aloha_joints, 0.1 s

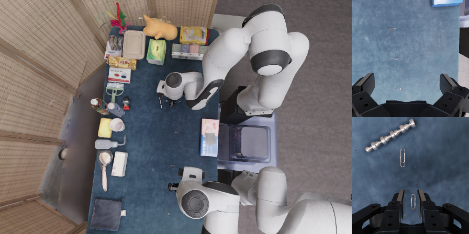R joints -10 14 15 -148 -13 161 -17, 437 -200 48, 0 -2 -100, -19 -98 2, 18. L joints -1 -41 -1 -153 1 113 46, 338 245 326, 3 2 -100, -100 3 -3, 85. Camera 394 123 1225, 2 -18 -98, -99 -11 0
[-0.011, -0.711, -0.012, -2.665, 0.010, 1.980, 0.795, 1.00, -0.181, 0.239, 0.265, -2.583, -0.234, 2.805, -0.305, 0.21]

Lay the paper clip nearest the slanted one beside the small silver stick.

[-0.011, -0.711, -0.012, -2.665, 0.010, 1.980, 0.795, 1.00, -0.191, 0.244, 0.265, -2.652, -0.236, 2.880, -0.326, 0.31]
